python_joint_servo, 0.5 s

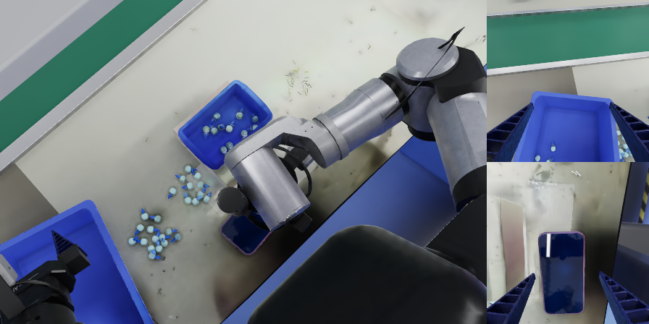R joints -53 -46 64 -119 -54 97 75, 254 -151 62, 1 -20 -98, -99 -10 1, 89. L joints -8 8 7 -138 15 84 91, 439 211 221, 81 -14 -58, -15 -99 3, 103. Camera 160 17 1104, 17 -16 -97, -69 -73 0
right.servo_j([-0.922, -0.800, 1.125, -2.082, -0.944, 1.695, 1.304])
right.gripper.move(0.089)
left.servo_j([-0.141, 0.139, 0.119, -2.411, 0.257, 1.462, 1.591])
left.gripper.move(0.103)

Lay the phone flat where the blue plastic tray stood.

right.servo_j([-0.685, -1.455, 0.815, -2.256, -1.369, 1.245, 0.873])
